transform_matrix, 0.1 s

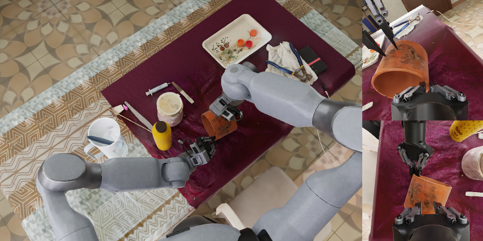R 448 -288 126, 7 1 -100, 88 48 7, 28. L 402 -262 27, 38 -73 -57, -91 -16 -40, 8. Camera 99 -5 1158, 35 -12 -93, -32 -95 0
right matrix: -0.475 0.877 0.070 0.448 0.880 0.476 0.012 -0.288 -0.023 0.067 -0.997 0.126; gripper: 0.028
left matrix: -0.199 -0.905 0.376 0.402 -0.664 -0.158 -0.731 -0.262 0.721 -0.395 -0.569 0.027; gripper: 0.008

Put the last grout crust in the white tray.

right matrix: -0.475 0.877 0.069 0.448 0.880 0.475 0.011 -0.288 -0.024 0.066 -0.998 0.126; gripper: 0.022
left matrix: -0.200 -0.905 0.376 0.402 -0.663 -0.157 -0.732 -0.262 0.722 -0.395 -0.568 0.027; gripper: 0.000
